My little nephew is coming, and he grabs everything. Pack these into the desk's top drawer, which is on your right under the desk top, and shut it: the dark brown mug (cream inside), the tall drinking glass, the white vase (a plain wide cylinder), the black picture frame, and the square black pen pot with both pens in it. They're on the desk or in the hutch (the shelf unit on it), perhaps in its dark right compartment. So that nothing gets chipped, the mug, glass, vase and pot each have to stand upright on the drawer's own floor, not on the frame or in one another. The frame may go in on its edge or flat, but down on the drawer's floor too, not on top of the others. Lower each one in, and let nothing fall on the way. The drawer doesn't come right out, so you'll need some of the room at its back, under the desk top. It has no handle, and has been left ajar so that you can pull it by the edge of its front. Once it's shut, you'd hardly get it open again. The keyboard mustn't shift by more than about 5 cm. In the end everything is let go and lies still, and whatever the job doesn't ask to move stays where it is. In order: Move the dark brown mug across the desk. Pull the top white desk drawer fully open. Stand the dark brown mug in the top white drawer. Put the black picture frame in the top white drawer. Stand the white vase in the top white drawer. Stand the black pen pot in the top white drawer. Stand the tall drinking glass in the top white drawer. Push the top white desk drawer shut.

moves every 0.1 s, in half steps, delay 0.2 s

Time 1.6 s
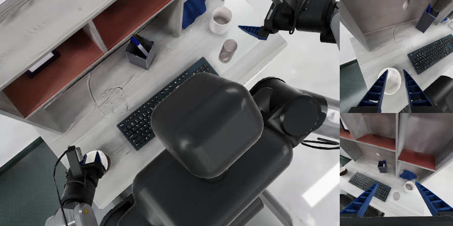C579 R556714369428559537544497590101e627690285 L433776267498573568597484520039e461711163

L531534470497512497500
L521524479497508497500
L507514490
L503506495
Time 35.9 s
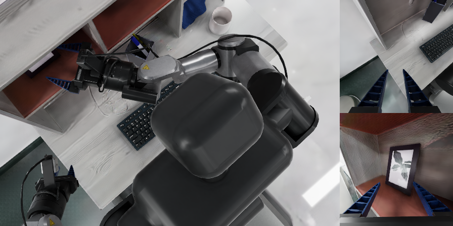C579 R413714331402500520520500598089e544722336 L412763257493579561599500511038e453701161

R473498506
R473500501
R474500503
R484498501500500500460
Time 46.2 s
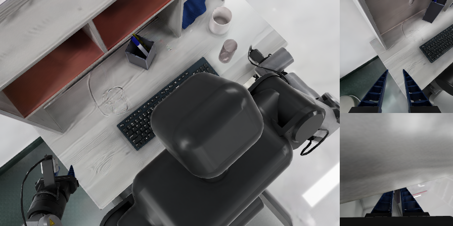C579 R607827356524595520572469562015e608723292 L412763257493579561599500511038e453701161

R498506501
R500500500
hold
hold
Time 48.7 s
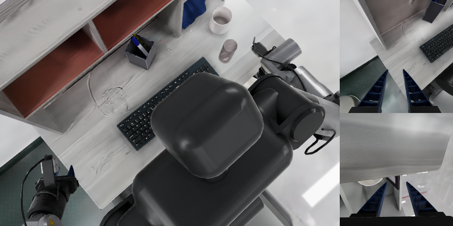C579 R605812358518597518571474565058e614716293 L412763257493579561599500511038e453701161

R450422587498486521521
R430434599500486523507e499470584
R425444602504488522500e489476584
R415456595506488521500
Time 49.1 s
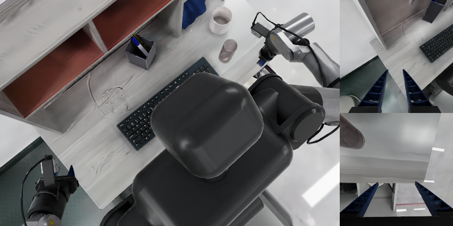C579 R595797372501599515566488574100e617709304 L412763257493579561599500511038e453701161

R407464591507488523500
R403474575504488522500
R408480564505492517500
R417488544504492513500
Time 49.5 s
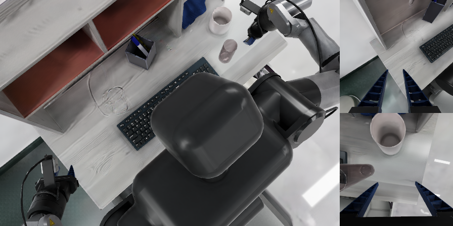C579 R578788390484597518560496580100e613707319 L412763257493579561599500511038e453701161

R428494531503492512500e474504532
R448498521503496510500e482500524
R465498516502496506500
R481500507
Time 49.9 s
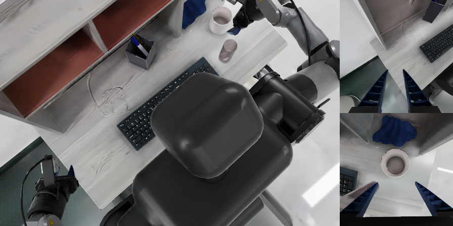C579 R562786398474595519556499583100e607709327 L412763257493579561599500511038e453701161

R493498504
hold
hold
R485514513
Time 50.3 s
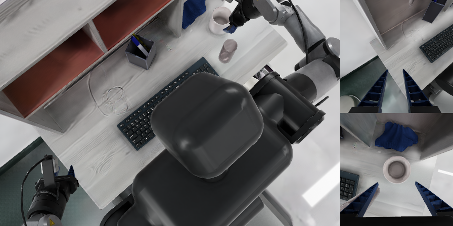C579 R559786400472594519555500584100e604709329 L412763257493579561599500511038e453701161

R470528525
R460532526
R459528524
R468522518
R475516513
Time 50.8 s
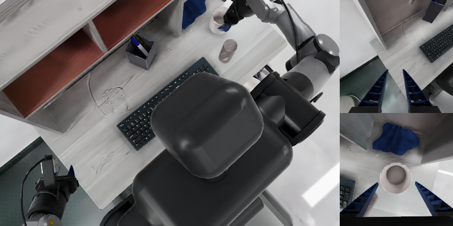C579 R554791404472594519555500583100e599712332 L412763257493579561599500511038e453701161

R488510508500500500460
R492504502500500500460
R498502501500500500460
R498502499500500500460
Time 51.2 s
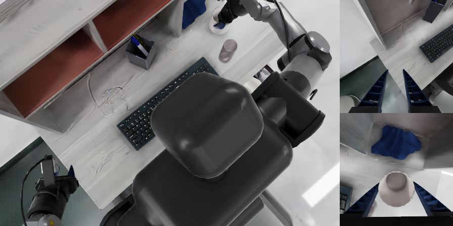C579 R550794406472594519555500583084e594713335 L412763257493579561599500511038e453701161

R498502499500500500460
R498502499500500500460
R499486498
R499470498
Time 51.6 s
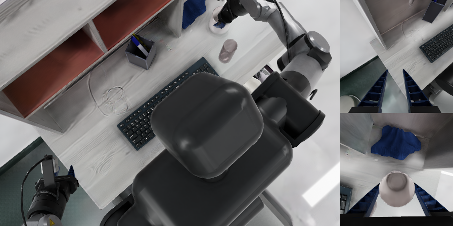C579 R550794406472594519555500583081e595713335 L412763257493579561599500511038e453701161

R502474501
R503488503
hold
hold
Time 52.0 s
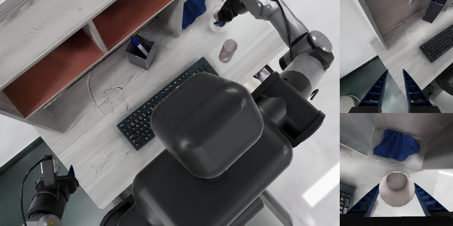C579 R550790406472594519555500583081e596712335 L412763257493579561599500511038e453701161

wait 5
R517496485
R534492467
R568488454500496500490
R590484450501492502490
R607484436502492499490
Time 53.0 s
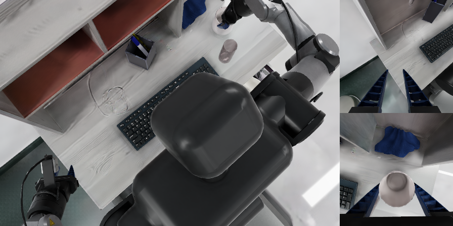C579 R556788401470594518553500585081e603710329 L412763257493579561599500511038e453701161

R607486422499490498490
R598494408499490498490
R590498400499492498490
R580506388498492499490
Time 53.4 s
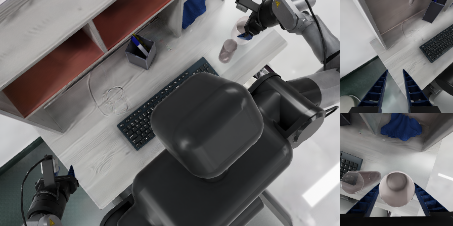C579 R573785389469593517547500588081e615705316 L412763257493579561599500511038e453701161

R576508387498492499490
R569514385500494500490
R565518384500494500490
R558532382498496501490
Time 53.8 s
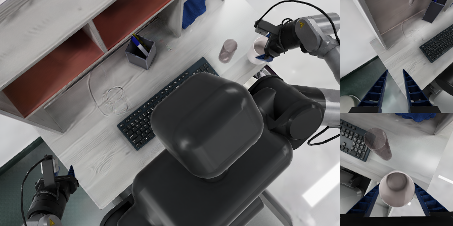C579 R588785367468594514540499592081e623700296 L412763257493579561599500511038e453701161

R555540385498496499490
R543548394
R535552403498498501490
R528550421
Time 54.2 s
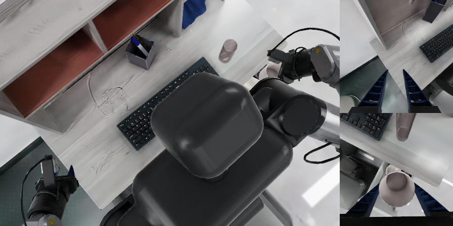C579 R599792344467594513534499594081e623698277 L412763257493579561599500511038e453701161

R523544433498502499490
R514532454
R511524466498500499490
R507512481
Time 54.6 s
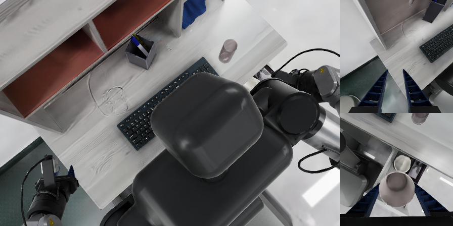C579 R604800330467594512532500595081e620698267 L412763257493579561599500511038e453701161

R504506491
R503504497
R501504498
hold
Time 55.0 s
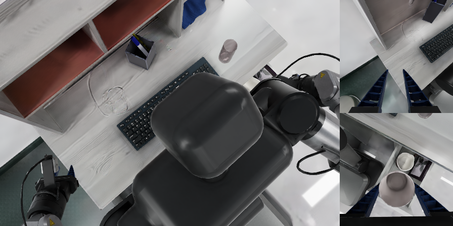C579 R605802327468594511532500595081e620699265 L412763257493579561599500511038e453701161

hold
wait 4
R504522499
R506544498
R501566498
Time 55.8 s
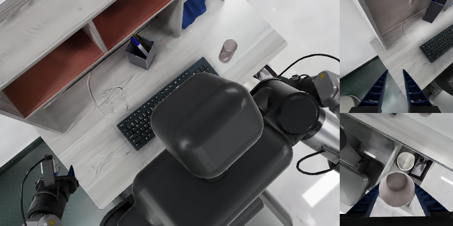C579 R606804326468594511532500595081e619701266 L412763257493579561599500511038e453701161

R496576501
R494580502
R495578504
R491566507
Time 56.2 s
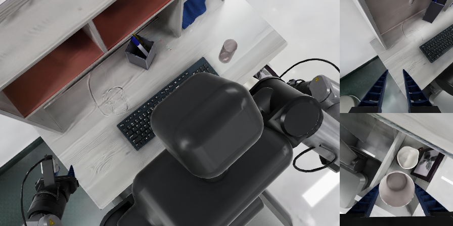C579 R607819326468594511532500595081e616708270 L412763257493579561599500511038e453701161

R488554510
R482532518
R476516524
R475506528
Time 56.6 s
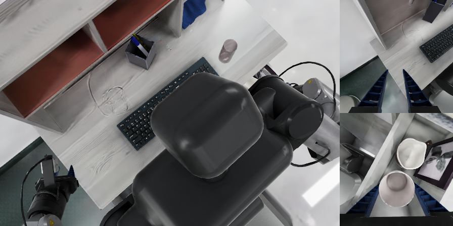C579 R606829327468594511532500595081e612716275 L412763257493579561599500511038e453701161

R477502529
R478498531
R474496534
R474498534
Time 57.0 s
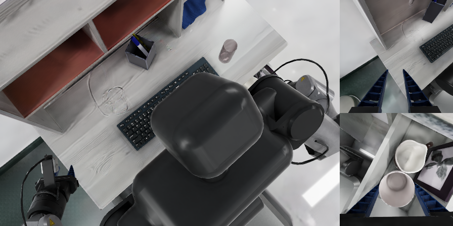C579 R601831331468594510533501594081e611718278 L412763257493579561599500511038e453701161

R474498534
R474498532
R474496532
R474496532
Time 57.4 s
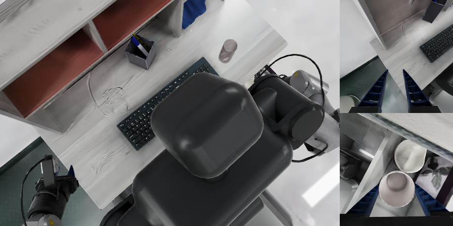C579 R597832336468594510533501594081e610719281 L412763257493579561599500511038e453701161

R476498532
R483502521
R491508513
R499506504502498501514
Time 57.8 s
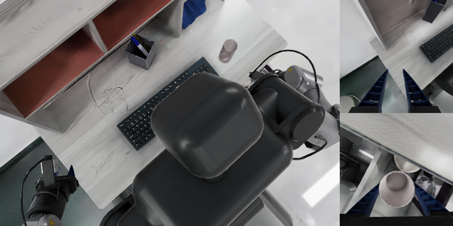C579 R592832341468594511533500594081e609721284 L412763257493579561599500511038e453701161

R499500504502500501514
R499498502500502500512
R501498502
hold
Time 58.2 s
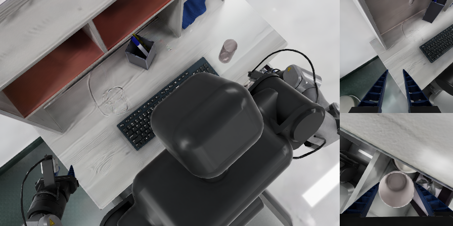C579 R592833342467594511532500595093e609722285 L412763257493579561599500511038e453701161

hold
hold
hold
hold
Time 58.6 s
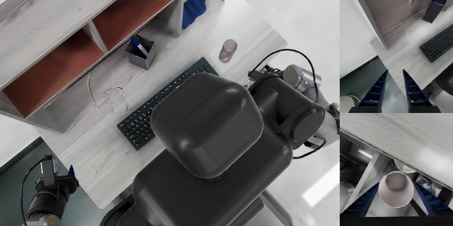C579 R592832342467594511532500595094e610721285 L412763257493579561599500511038e453701161

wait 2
R506480498
R513458496
R521442492500498500507
R521436488500496500507
R501430481500490500500
R482428474500484500500
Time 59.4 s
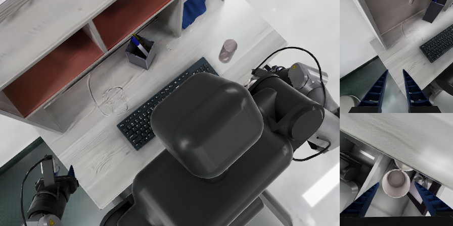C579 R594823341467594511532500595098e613716282 L412763257493579561599500511038e453701161

R457418473500470500500
R444408472498460501500
R422410483501454502500
R410420492501452502500
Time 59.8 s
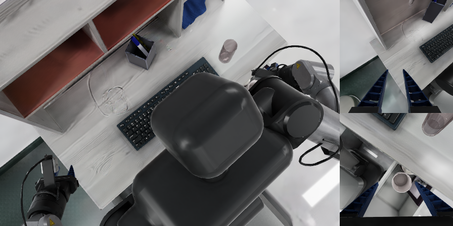C579 R586805336464593503513501599100e619707279 L412763257493579561599500511038e453701161

R397434502499456504500
R388444509499460504500
R380454517502466506500
R376462523502474508500
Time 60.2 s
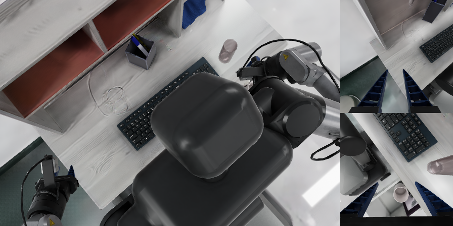C579 R569792335463592492486503599100e622703287 L412763257493579561599500511038e453701161

R373472528500486508500
R371476530500496508500e461528598
R372486539502510508500e452530588
R375494544502518506500
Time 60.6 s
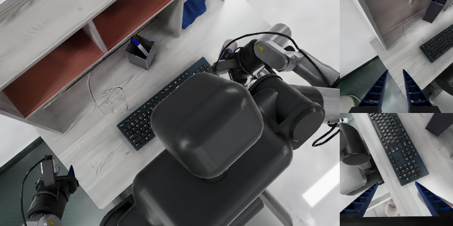C579 R545785339460591486474503596100e617709303 L412763257493579561599500511038e453701161

R372500549502530508500
R373504551503540510500
R378508545500546508500
R382510544502548508500e412554521
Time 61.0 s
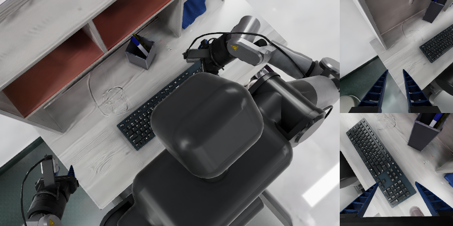C579 R520785349455589496493502600100e605718316 L412763257493579561599500511038e453701161

R389508540504544507500e414544518
R402506534504536505500
R416502526501528504500
R427500523501522504500
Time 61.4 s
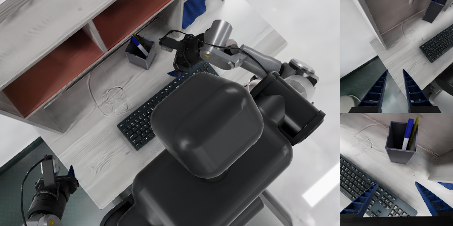C579 R497787359454587515531500595100e587729319 L412763257493579561599500511038e453701161

R447500517501516502500
R463498510501510502500
R481498505e487496514
R491500498e499494513
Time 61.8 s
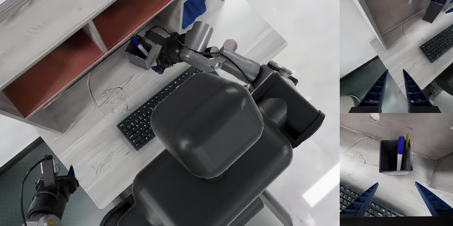C579 R487787363455587521542500591100e576733320 L412763257493579561599500511038e453701161

hold
hold
hold
hold
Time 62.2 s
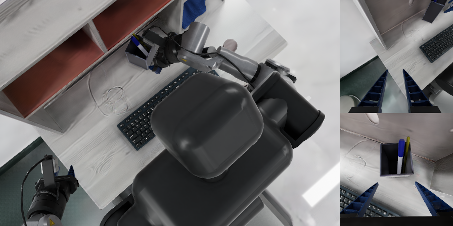C579 R485787363455586522543500590100e574733321 L412763257493579561599500511038e453701161

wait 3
R482500511
R464500519500498500500
R444498524
R438498524
R447498519
R458496514e465486524
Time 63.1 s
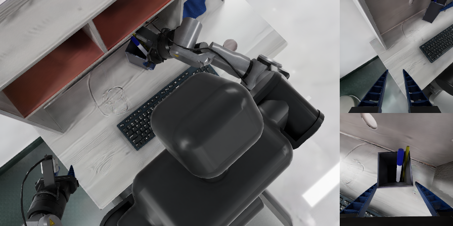C579 R478788368455587522543500590100e568732325 L412763257493579561599500511038e453701161

R469498509e475486522
R476498509
R487500504500498500460
R493500498500498500460
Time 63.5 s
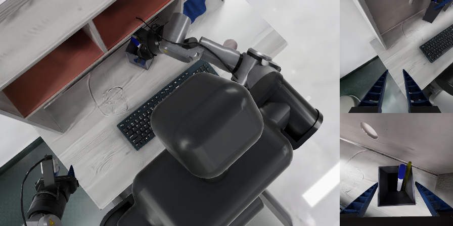C579 R471787371455586522543500590100e561730329 L412763257493579561599500511038e453701161

R497500497498498501460
R497500497498500501460
R499500496500500500460
R499500498500500500460
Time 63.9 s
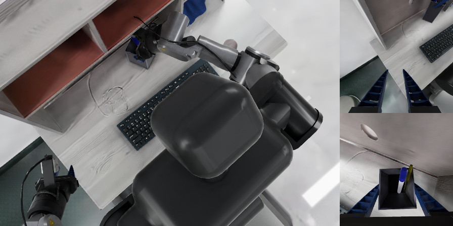C579 R470787371454586521542500591080e560729330 L412763257493579561599500511038e453701161

R499486496
R499472496
R496460501
R497456505
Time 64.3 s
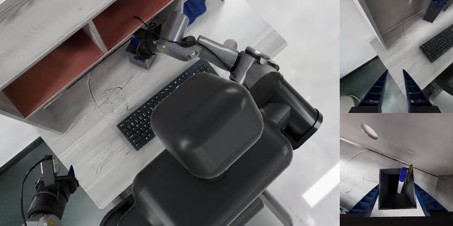C579 R470786371455587521542500591080e560729330 L412763257493579561599500511038e453701161

R495470505
R497486505e504490513
R499494502e506490513
R499496502
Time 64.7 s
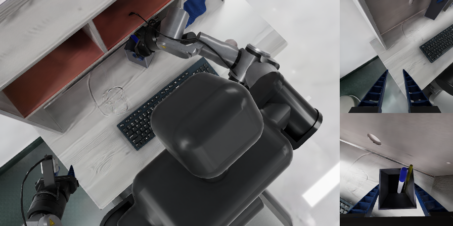C579 R469781371455587521542500591080e560728331 L412763257493579561599500511038e453701161

R496494501
R497494503
R499496502
hold
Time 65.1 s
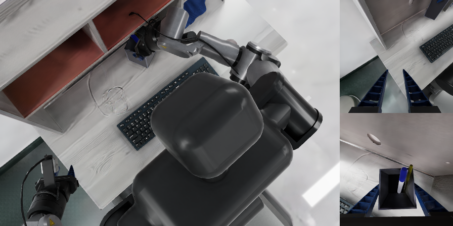C579 R470780371455587521542500591080e560727332 L412763257493579561599500511038e453701161

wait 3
R518502489500496500490
R538504479500492500490
R572508475499484498490
R593508476499476498490
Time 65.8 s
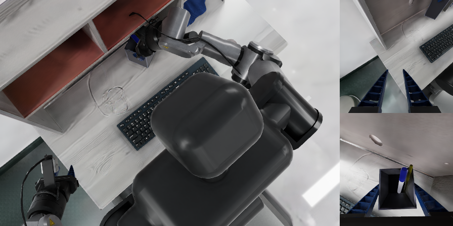C579 R471779370453586520540500592080e564727333 L412763257493579561599500511038e453701161

R612494477499472498490e622460505
R621482472499470498490e630442503
R626472475503470497490
R624472469501472498490
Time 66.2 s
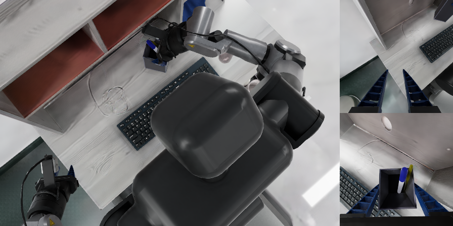C579 R489778364450586510521501598080e583722332 L412763257493579561599500511038e453701161

R623480465499472498490
R626488462499474498490
R630498459499476496490
R629504455499474496490
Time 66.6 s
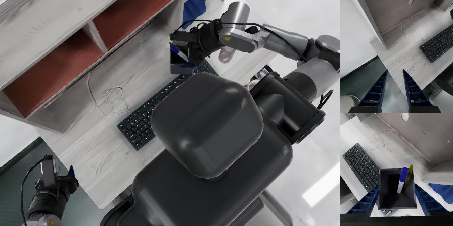C579 R512772356448585500498499600080e606708328 L412763257493579561599500511038e453701161

R629508455499476496490
R629510455499478496490
R627512456499478496490
R629516457496480495490
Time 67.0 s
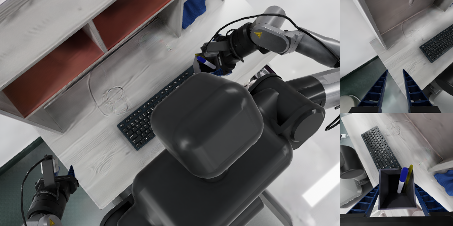C579 R536771347449586489476498597080e621694316 L412763257493579561599500511038e453701161

R627522458497482497490
R625528456497482497490
R622536455497482497490
R619542458498482499490
